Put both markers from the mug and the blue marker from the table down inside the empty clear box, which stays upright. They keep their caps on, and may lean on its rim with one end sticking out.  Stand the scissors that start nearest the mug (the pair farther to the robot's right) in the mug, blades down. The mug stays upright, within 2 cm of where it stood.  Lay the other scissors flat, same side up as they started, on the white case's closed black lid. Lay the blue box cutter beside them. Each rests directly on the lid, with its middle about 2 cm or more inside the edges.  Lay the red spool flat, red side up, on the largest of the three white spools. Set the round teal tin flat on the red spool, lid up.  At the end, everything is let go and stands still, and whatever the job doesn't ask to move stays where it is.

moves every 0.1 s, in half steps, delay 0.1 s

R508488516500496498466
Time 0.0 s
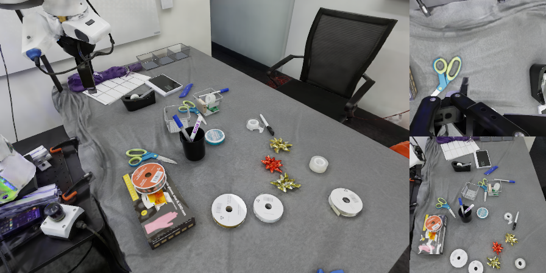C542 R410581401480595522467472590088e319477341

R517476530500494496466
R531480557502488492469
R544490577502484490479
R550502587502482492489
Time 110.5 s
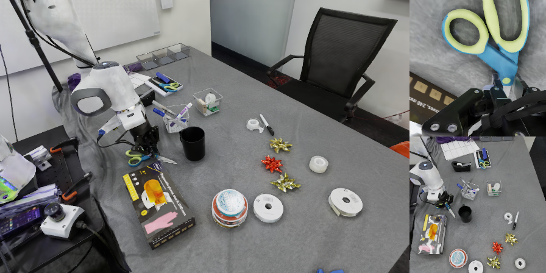C542 R445653394522597491538500592021e381494396

R504418502510504514490
R504390508517506526490
R508368514525508535490
R518354514529508539490
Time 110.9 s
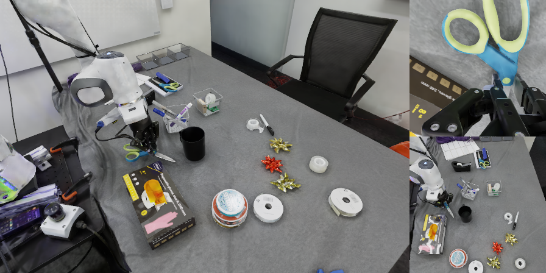C542 R445644393512599493542502591021e376487391

R528350517531510539490
R536354517531510539490
R548362515529510539490
R558372514527508539490
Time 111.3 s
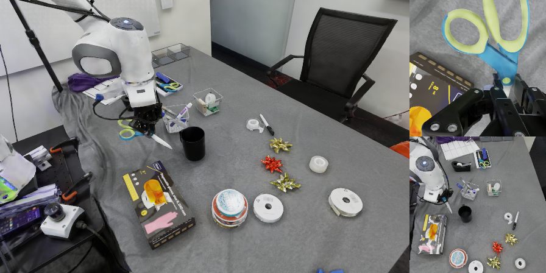C542 R446622394490599508548498588021e367478374

R572382518527510541490
R583392522527510541490
R601406525525510541490
R617424527523510541490
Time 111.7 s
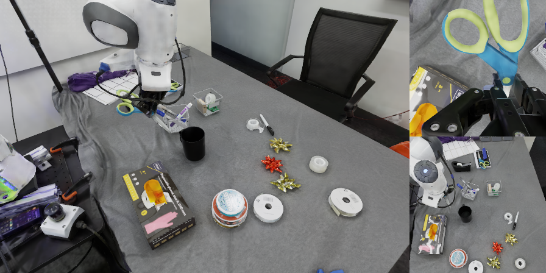C542 R452600394470592525555495584021e369478370

R629468527521508541490
R637508530521506541490
R621540531515502532490
R601584531515500530490
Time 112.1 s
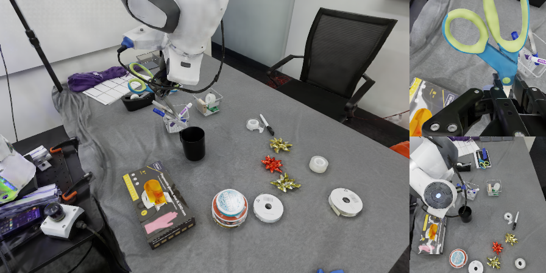C542 R464587394456581539562496578021e383486374

R579610530515500530490
R563610530515500528490
R551618525511500520490
R543620523510500510490
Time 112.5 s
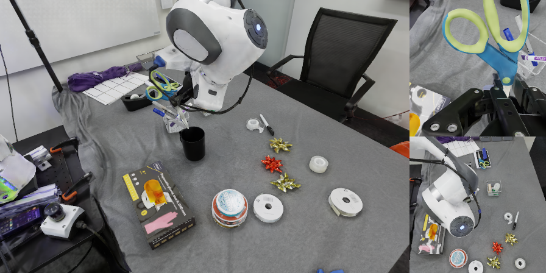C542 R471598395445570545564501577021e400501376

R535594525506498504490
R529588527
R529580527
R531570527
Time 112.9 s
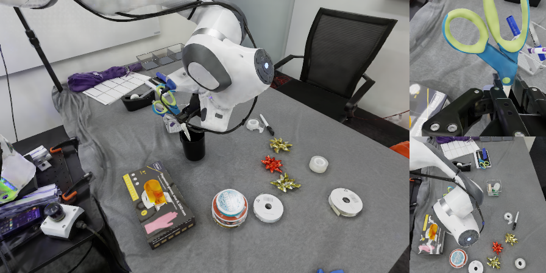C542 R472609395441567546563503577021e407510376

R531572525
R531572523504502496490
R531572523504502496490
R531564523504502494490
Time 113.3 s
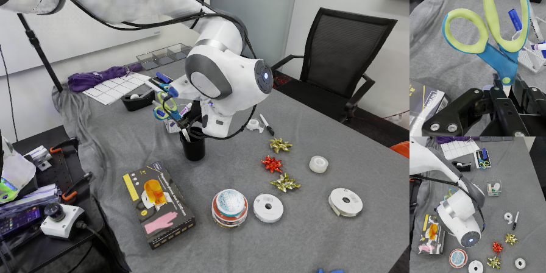C542 R472615395441566546563503578021e409513377

R531560523504502494490
R531556523504502494490
R529556523504502494490
R529556523504502496490
